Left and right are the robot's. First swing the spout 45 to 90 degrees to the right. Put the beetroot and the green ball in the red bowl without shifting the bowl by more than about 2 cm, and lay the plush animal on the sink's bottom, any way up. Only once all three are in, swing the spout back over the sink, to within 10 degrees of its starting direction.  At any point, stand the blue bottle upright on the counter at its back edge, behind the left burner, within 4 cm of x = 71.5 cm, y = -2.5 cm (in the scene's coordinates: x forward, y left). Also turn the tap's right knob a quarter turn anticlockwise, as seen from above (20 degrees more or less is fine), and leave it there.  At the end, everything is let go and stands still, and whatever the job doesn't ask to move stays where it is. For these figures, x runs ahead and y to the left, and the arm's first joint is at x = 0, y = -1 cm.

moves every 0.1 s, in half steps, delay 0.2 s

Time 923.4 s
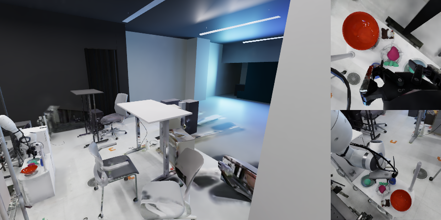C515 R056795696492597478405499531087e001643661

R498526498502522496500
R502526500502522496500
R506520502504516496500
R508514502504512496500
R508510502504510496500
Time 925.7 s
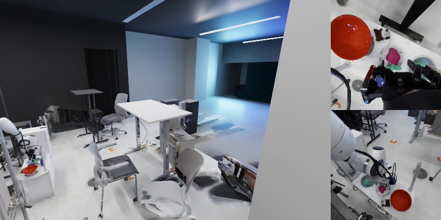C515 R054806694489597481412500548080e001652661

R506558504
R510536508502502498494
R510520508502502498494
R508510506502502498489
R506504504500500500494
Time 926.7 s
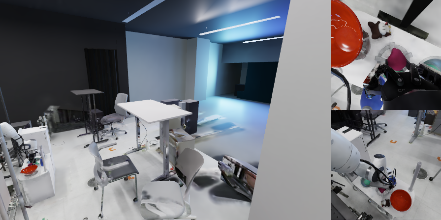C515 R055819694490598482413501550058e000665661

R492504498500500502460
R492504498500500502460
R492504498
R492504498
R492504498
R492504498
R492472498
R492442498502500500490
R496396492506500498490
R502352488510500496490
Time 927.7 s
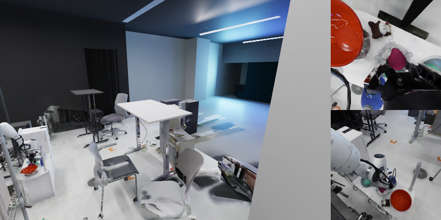C515 R055819694490598482413501550056e000664660

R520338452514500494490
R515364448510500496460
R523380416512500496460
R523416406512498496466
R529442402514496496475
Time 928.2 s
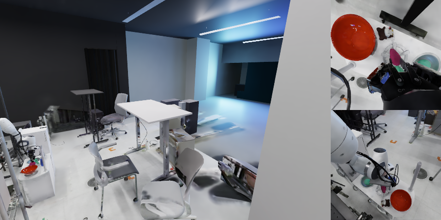C515 R059803691493599486414502551030e002649659

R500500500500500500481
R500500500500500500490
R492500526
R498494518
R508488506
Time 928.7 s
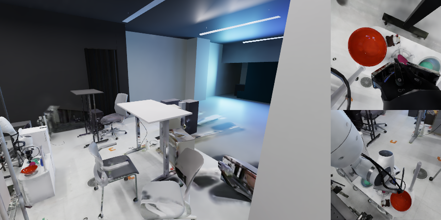C515 R062799681494599489414501552000e005642652

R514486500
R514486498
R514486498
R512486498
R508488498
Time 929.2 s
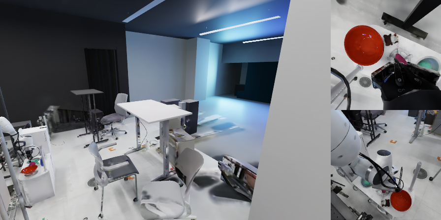C515 R062799683494599488414501551000e005643654

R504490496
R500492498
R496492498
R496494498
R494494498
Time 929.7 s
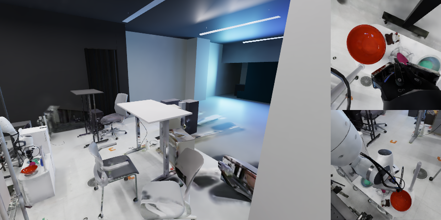C515 R063799683495599489414501552000e005643653

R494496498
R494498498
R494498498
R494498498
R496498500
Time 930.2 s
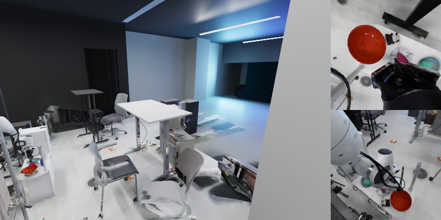C515 R063798683495599489414501552000e005642653

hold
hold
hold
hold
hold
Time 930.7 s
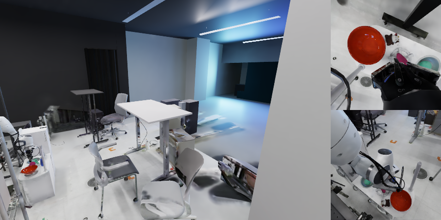C515 R063798683494599488414501552000e005641653

R492492514504506498521
R486484524506510496521
R476470542510520492540
R469458554514526488540
R465450560516528488540
R461448560516530488540
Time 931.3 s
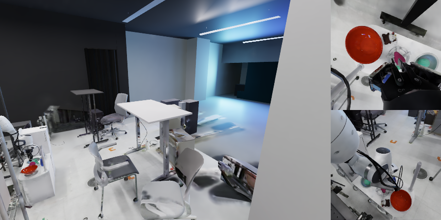C515 R061796686495599491417501556024e004639654

R472460540512524492540
R484474520508516494540
R494488504506510496532
R504496498506506496524
R506502496504506498515
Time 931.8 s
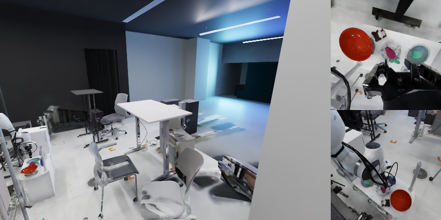C515 R055788695499600497424501565068e001631657

R508502498504506498506
R510502498
R508502498
R506502498
hold
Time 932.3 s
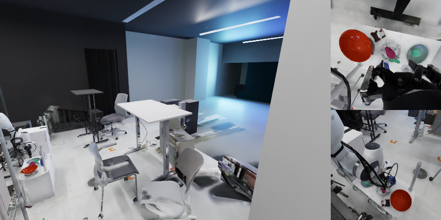C515 R055788695500600499427500568087e001631657

hold
hold
hold
hold
R502510502496492502500
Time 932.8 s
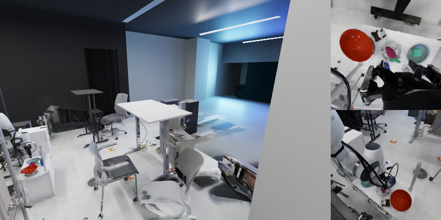C515 R056788694500600499426500568087e001631657

R502518504494484504500
R504532506488472506493
R508544508484462508493
R512552512480454510490
R518558512476452510495
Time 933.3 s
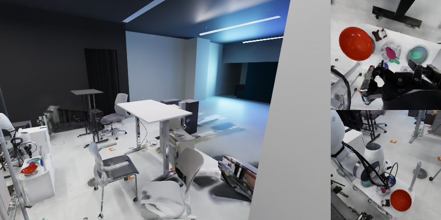C515 R055789694499600498421500562083e001632657

R520560510476450510492
R522562508476450508500
R524578504478458506495
R524592500482468502500
R522606496486480500500
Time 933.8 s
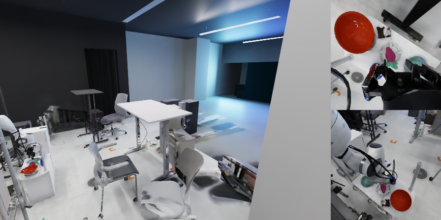C515 R055797696493599487407499537071e001642660

R520614492488488498500
R518592492490492498500
R520574492492494496500
R520558494492494496500
R520538498492496496494
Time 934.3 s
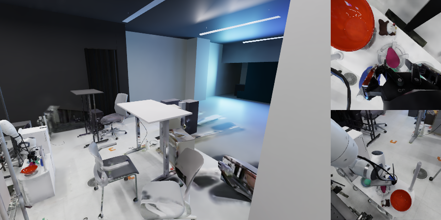C515 R055813695493598483404498528069e001657661

R518526498492496498494
R516516498492496498489
R512512496492496498493
R510510496492498498460
R508508494492498498460
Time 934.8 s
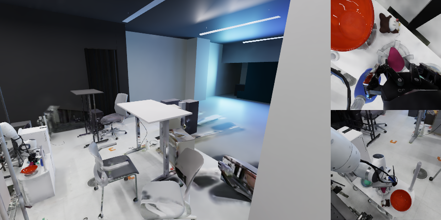C515 R056818695494598483404499527058e000664660

R508508494492498498460
R506508494492498500460
R500510496492498500462
R502508498492498500462
R502506500494500498462
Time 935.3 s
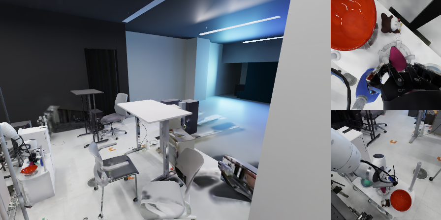C515 R057818695494598482403499526038e000665660

R500506500
R500504500
hold
hold
R498474498502502500490
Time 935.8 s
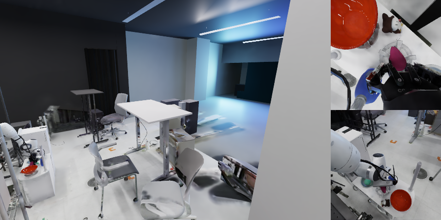C515 R057819695495598479403500525038e000667661

R498444498504500500490
R500398494508500498490
R502356488512500496490
R514342452516500496490
R507368444512500500490
